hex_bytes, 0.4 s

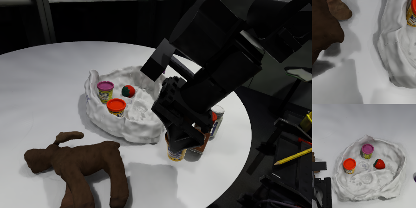R 77 256 253, -47 87 14, 24 -3 97, 46. Camera 348, 7 57 82, 99 -13 0

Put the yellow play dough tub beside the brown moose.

70379F8E18038067F7955
